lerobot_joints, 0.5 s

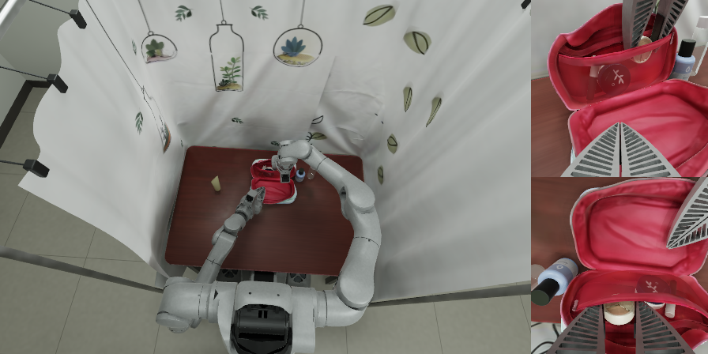R joints 8 -23 -89 -69 -43 43 60, 631 -56 99, 31 3 -95, -11 99 0, 42. L joints 85 9 18 -114 -1 38 -5, 546 27 19, 78 -35 -52, -42 -91 -1, 0. Camera -27 6 1365, 43 1 -90, 5 -100 2
{"right_j1.pos": 8.1, "right_j2.pos": -23.3, "right_j3.pos": -89.3, "right_j4.pos": -68.8, "right_j5.pos": -42.7, "right_j6.pos": 43.4, "right_j7.pos": 59.9, "right_grip.pos": 35, "left_j1.pos": 85.3, "left_j2.pos": 9.5, "left_j3.pos": 17.8, "left_j4.pos": -114.3, "left_j5.pos": -1.0, "left_j6.pos": 38.1, "left_j7.pos": -4.9, "left_grip.pos": 0}

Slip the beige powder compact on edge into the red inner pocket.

{"right_j1.pos": 8.3, "right_j2.pos": -22.8, "right_j3.pos": -90.0, "right_j4.pos": -66.1, "right_j5.pos": -43.3, "right_j6.pos": 45.5, "right_j7.pos": 57.3, "right_grip.pos": 30, "left_j1.pos": 85.3, "left_j2.pos": 9.5, "left_j3.pos": 17.8, "left_j4.pos": -114.3, "left_j5.pos": -1.1, "left_j6.pos": 38.6, "left_j7.pos": -5.0, "left_grip.pos": 0}
